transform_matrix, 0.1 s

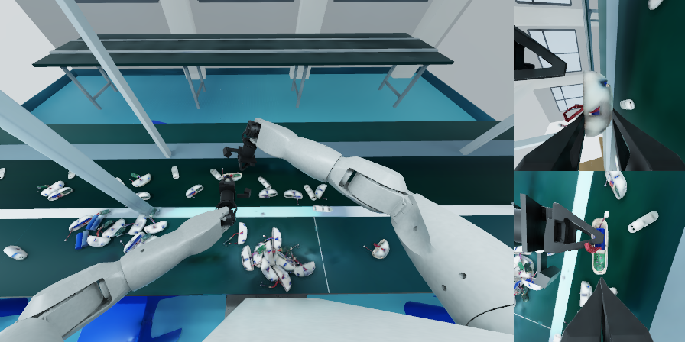R 615 129 172, -21 32 -92, 96 23 -14, 0. L 584 197 127, 98 8 -20, -20 6 -98, 37. Base. Head 0 54. Camera 160 59 791, 58 0 -81, 0 -100 0
right matrix: -0.167 0.963 -0.213 0.615 0.920 0.229 0.318 0.129 0.355 -0.143 -0.924 0.172; gripper: 0.000
left matrix: 0.067 -0.204 0.977 0.584 -0.995 0.061 0.081 0.197 -0.076 -0.977 -0.198 0.127; gripper: 0.037
base: 0.000 0.000 0.000
head: 0.000 0.949

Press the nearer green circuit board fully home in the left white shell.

right matrix: -0.169 0.962 -0.214 0.614 0.919 0.232 0.319 0.132 0.356 -0.142 -0.923 0.173
left matrix: 0.060 -0.210 0.976 0.582 -0.995 0.060 0.075 0.198 -0.075 -0.976 -0.205 0.125; gripper: 0.000
base: 0.000 0.000 0.001
head: 0.000 0.951
